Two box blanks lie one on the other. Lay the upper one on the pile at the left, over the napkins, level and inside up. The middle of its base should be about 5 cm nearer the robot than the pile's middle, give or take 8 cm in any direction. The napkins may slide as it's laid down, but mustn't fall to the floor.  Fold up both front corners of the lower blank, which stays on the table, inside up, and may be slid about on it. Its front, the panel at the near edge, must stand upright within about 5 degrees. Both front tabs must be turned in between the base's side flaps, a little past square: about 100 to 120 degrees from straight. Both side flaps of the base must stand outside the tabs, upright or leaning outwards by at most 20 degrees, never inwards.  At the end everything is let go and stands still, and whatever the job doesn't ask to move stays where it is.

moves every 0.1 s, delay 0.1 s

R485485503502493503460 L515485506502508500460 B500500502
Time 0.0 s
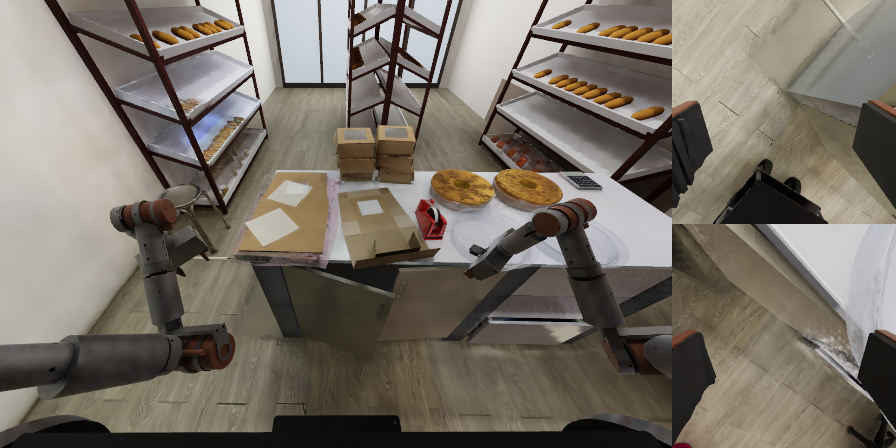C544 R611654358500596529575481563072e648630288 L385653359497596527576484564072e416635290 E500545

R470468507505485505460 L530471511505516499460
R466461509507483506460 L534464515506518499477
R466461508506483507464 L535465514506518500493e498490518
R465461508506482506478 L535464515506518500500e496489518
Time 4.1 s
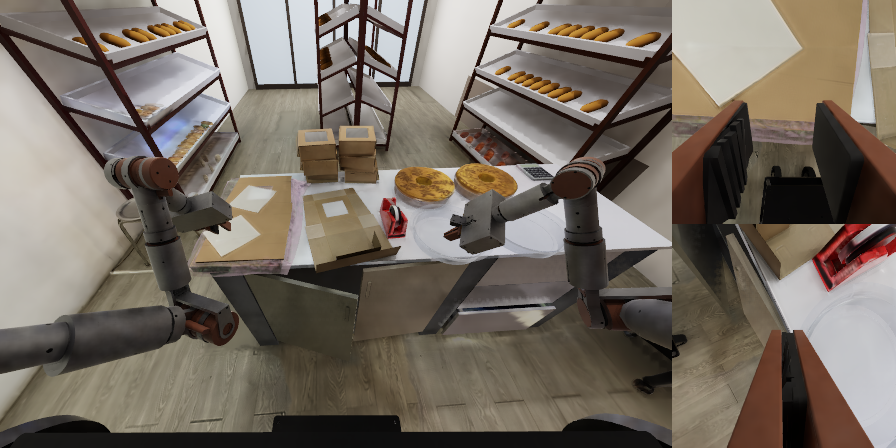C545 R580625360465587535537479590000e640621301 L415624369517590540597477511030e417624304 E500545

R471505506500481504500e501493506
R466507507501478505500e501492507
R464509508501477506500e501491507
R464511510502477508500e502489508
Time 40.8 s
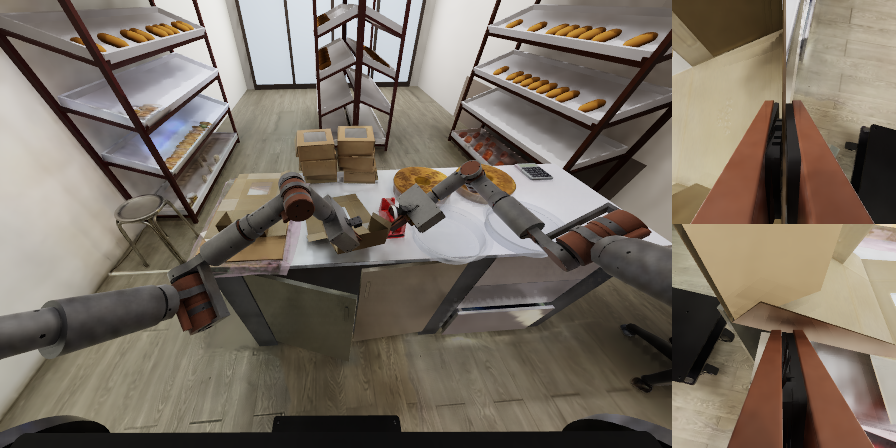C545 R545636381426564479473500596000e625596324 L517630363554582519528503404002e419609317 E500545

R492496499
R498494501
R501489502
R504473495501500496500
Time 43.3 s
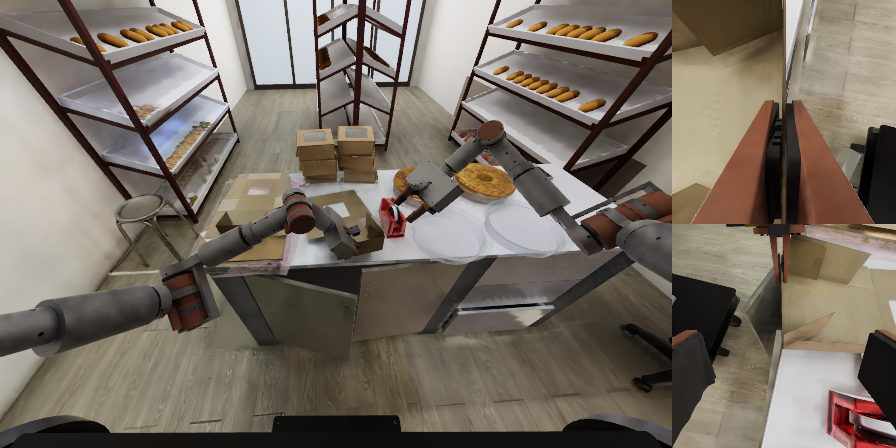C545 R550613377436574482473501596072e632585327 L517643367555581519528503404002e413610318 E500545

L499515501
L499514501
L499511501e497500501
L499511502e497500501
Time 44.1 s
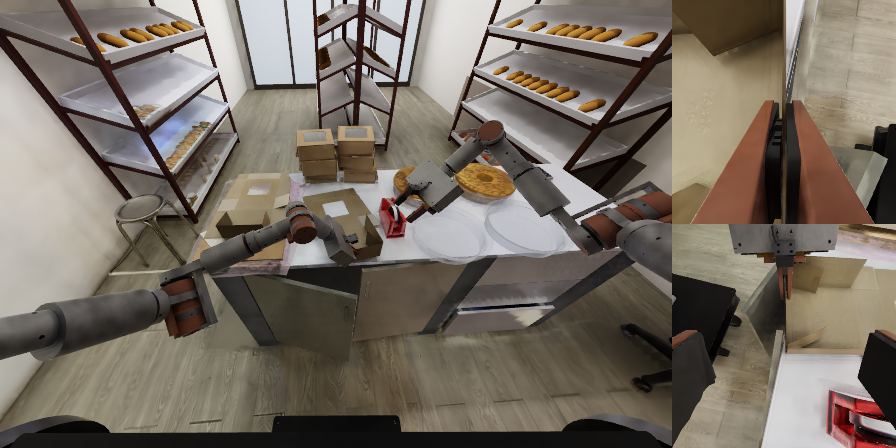C545 R550613377436574482473501596072e632585327 L516654369555581519528503404002e411612316 E500545

L499505500500500500517
L500501500500500500517
L500501500500500500507
hold
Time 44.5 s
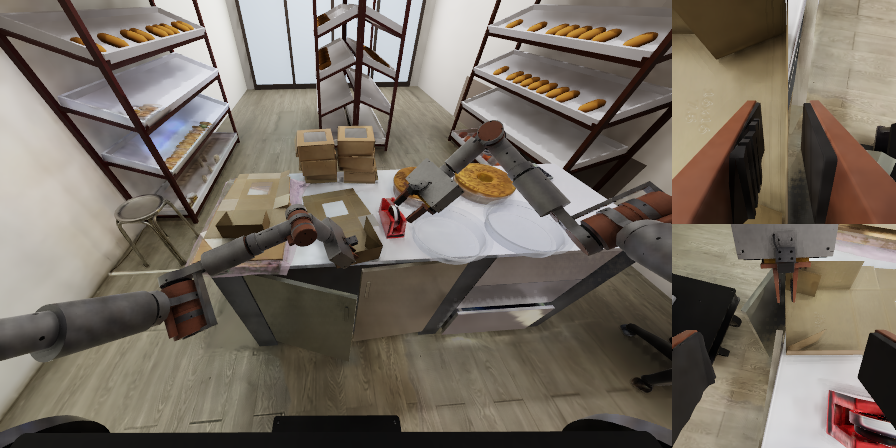C545 R550613377436574482473501596072e632585327 L516656369555581519528503404018e411613316 E500545

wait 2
L491479498
L483458495
L476453492500501496540
L471458489500501493540
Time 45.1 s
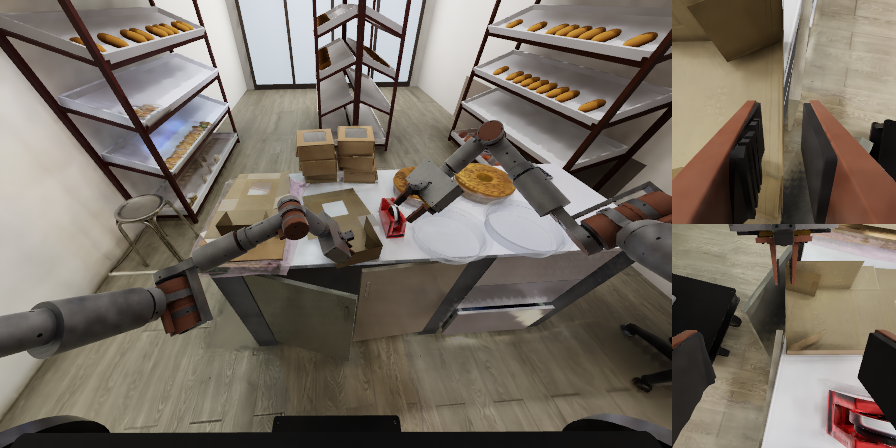C545 R550613377436574482473501596072e632585327 L511645366556581518527503404028e406612317 E500545

L469460487501501492534
L469461486501501492513
L481478493500500495500
L495494499
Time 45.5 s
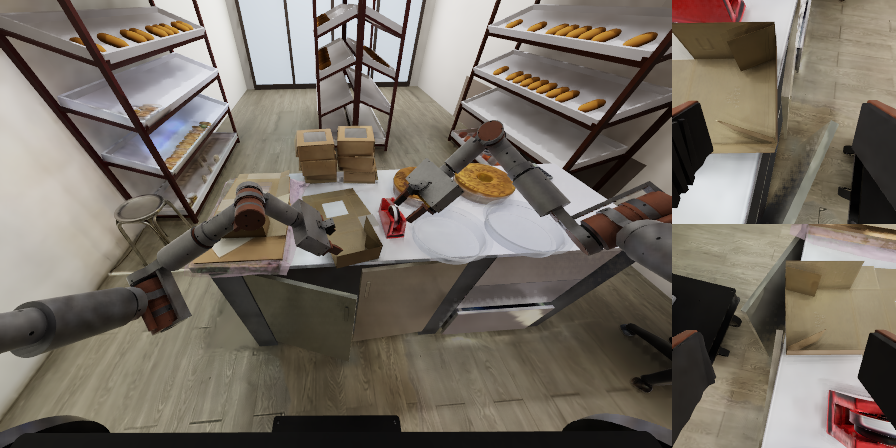C545 R550613377436574481473501596072e632585327 L499629362564574518526501403071e393613317 E500545

L500500500
hold
hold
hold
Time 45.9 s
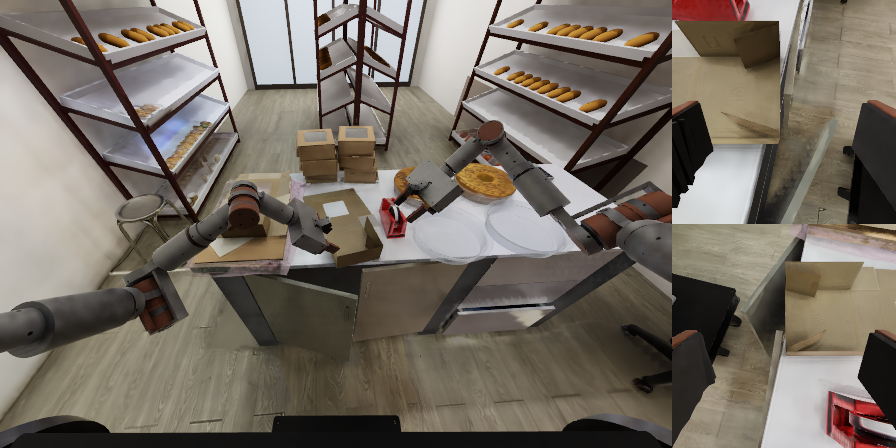C545 R550613377436574482473501596072e632585327 L498629362565574518527501404071e392613317 E500545

hold
hold
hold
hold
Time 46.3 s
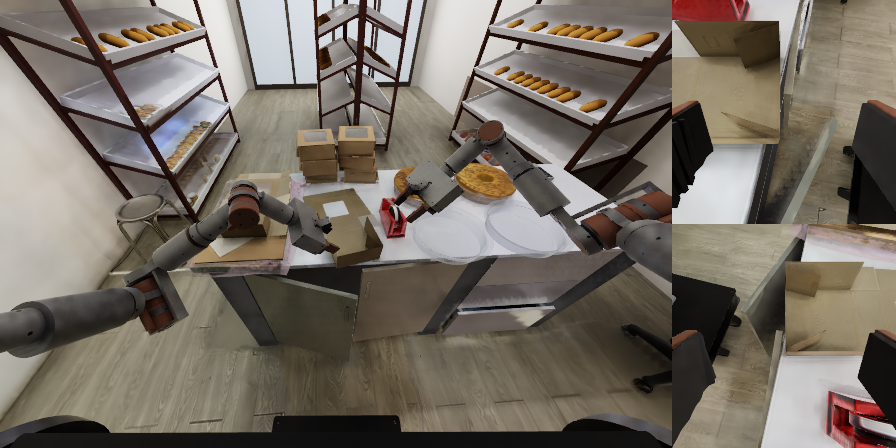C545 R550613377436574482473501596072e632585327 L498629362565574518527501404071e392613317 E500545

hold
hold
hold
hold
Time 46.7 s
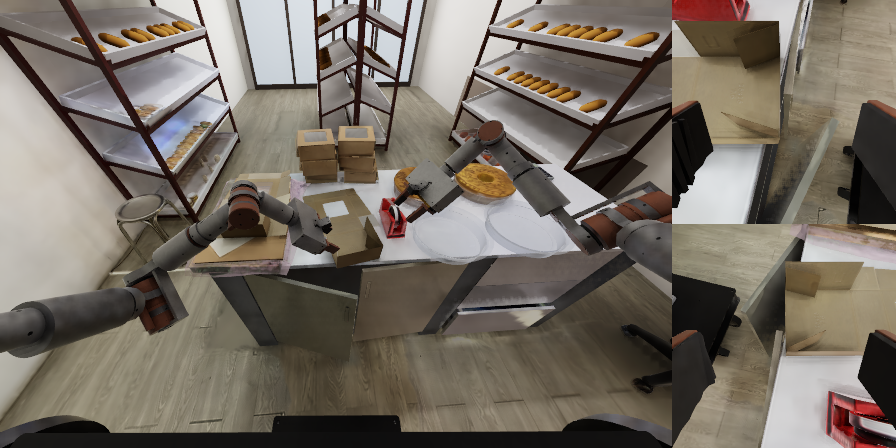C545 R550613377436574482473501596072e632585327 L498629362565574518527501404071e392613317 E500545

hold
hold
hold
hold
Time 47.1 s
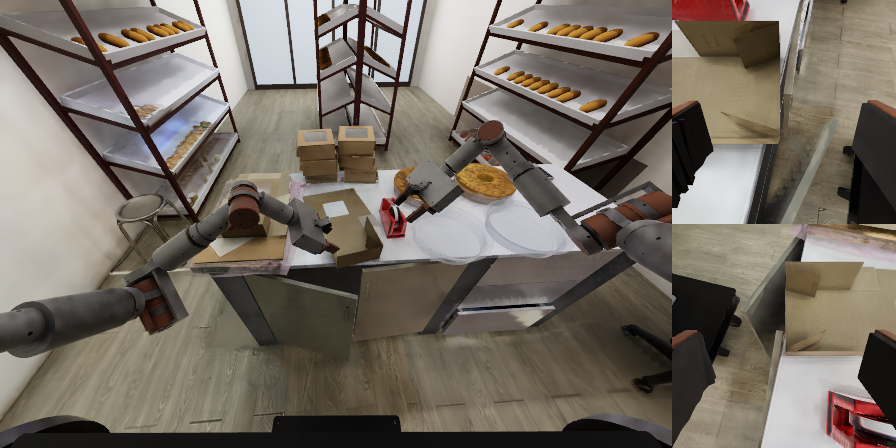C545 R550613377436574482473501596072e632585327 L498629362565574518527501404071e392613317 E500545

done
